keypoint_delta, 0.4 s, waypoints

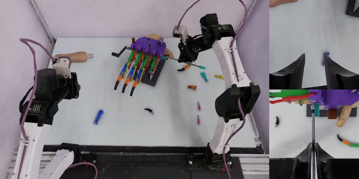R 197 711 580, -65 72 25, 37 1 93, 6. L -259 682 422, 12 54 83, 99 -2 -13, 36. Camera 958, -1 86 51, 100 1 0

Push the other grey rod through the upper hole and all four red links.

R500502502502500505498499495 L500500500495501500504500499
